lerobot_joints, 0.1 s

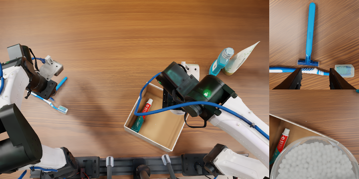R joints 44 71 67 -75 16 47, 196 -129 206, 31 -8 -95, -12 -99 4, 81. L joints 18 93 57 -49 4 49, 277 334 77, 11 -5 -99, -46 -89 -1, 36. Camera 3 22 890, 31 -1 -95, -3 -100 0
{"right_j1.pos": 43.5, "right_j2.pos": 70.7, "right_j3.pos": 67.0, "right_j4.pos": -75.2, "right_j5.pos": 15.9, "right_j6.pos": 46.8, "right_grip.pos": 79, "left_j1.pos": 18.1, "left_j2.pos": 93.0, "left_j3.pos": 57.4, "left_j4.pos": -49.2, "left_j5.pos": 4.3, "left_j6.pos": 48.7, "left_grip.pos": 36}

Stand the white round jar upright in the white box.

{"right_j1.pos": 53.8, "right_j2.pos": 78.3, "right_j3.pos": 67.4, "right_j4.pos": -75.5, "right_j5.pos": 23.4, "right_j6.pos": 75.7, "right_grip.pos": 40, "left_j1.pos": 20.3, "left_j2.pos": 96.4, "left_j3.pos": 59.3, "left_j4.pos": -46.4, "left_j5.pos": 9.2, "left_j6.pos": 57.0, "left_grip.pos": 40}
